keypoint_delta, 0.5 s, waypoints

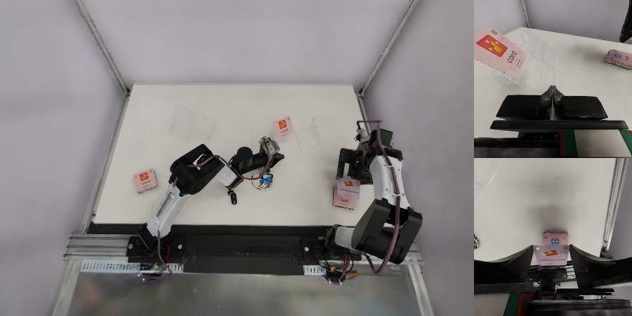R 402 850 406, 4 94 34, 98 4 -21, 78. L 174 900 530, 91 7 41, 41 2 -91, 0. Camera 941, -1 87 50, 100 1 0

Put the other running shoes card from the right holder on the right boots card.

R505543497510506489501500492 L497510498500514498500515498
